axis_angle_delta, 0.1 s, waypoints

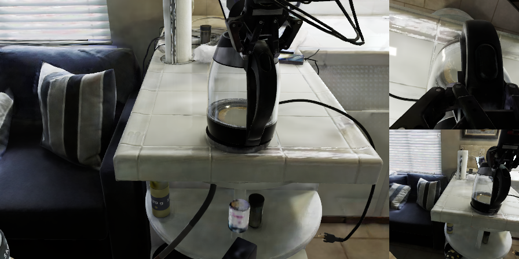R 457 -306 519, 8 7 -99, -63 77 1, 38. Camera -187 -509 753, 77 41 -49, 47 -88 0

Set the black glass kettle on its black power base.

position: -0.3 0.4 -0.4; rotation: 0.42 -0.74 0.53 0.9; gripper: 0.0
